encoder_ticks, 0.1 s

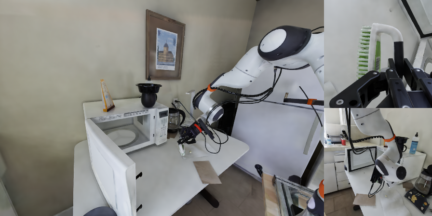R joints -49 36 18 -118 61 126 -31, 549 -125 135, 38 73 -56, 61 26 75, 18. Camera 257 463 553, 58 -76 -29, -79 -61 4
1491,2457,2256,703,2737,3483,1700,18

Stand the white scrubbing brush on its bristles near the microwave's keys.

1472,2534,2289,750,2776,3460,1567,0
